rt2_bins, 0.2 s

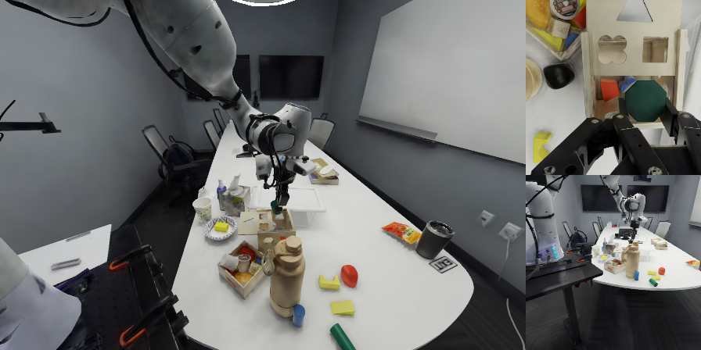R 610 -89 216, -5 12 -99, 67 74 5, 38. Camera 221 -412 597, 62 64 -45, 72 -70 -1

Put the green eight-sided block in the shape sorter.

0 133 127 126 128 127 130 254
